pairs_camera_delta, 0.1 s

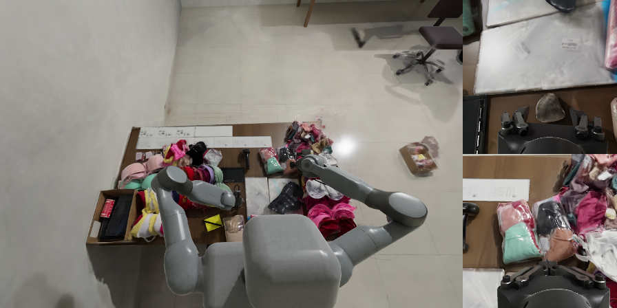R 372 66 1209, 0 5 100, 100 -4 1, 0. L 60 309 1305, 34 21 92, -5 98 -20, 68. Camera 1326, -1 -47 -88

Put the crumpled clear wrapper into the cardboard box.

R: position x=+0 y=+0 z=+0 | L: position x=+0 y=+3 z=+3 rotation rx=-0.1 ry=+0.1 rz=+0.5 grip=-41
